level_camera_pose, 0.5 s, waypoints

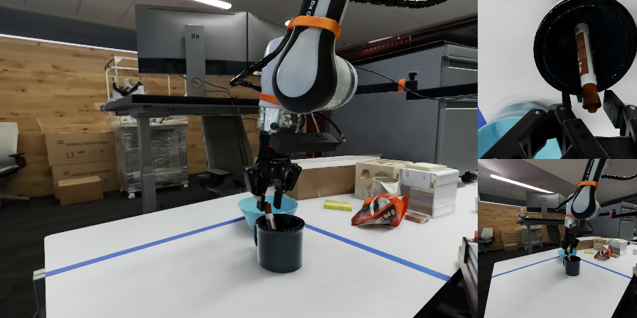R 64 183 584, -10 99 14, -91 -3 -42, 40. Camera 302, 0 13 99, 100 2 0
R516546396490599514409497458040

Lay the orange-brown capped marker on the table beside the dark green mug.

R515548396490598515409497459040
